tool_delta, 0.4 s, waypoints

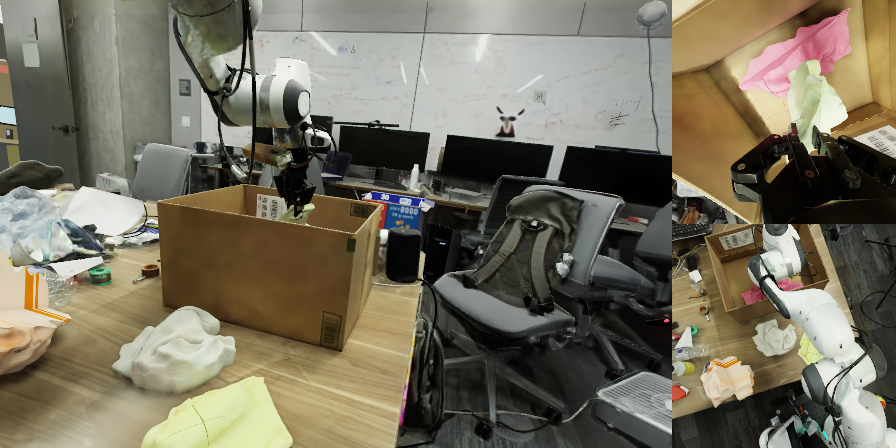R -88 189 821, 6 98 17, -72 -7 69, 20. Camera 436, 2 25 97, 100 -9 0

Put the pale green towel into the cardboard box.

R487468562501505501480
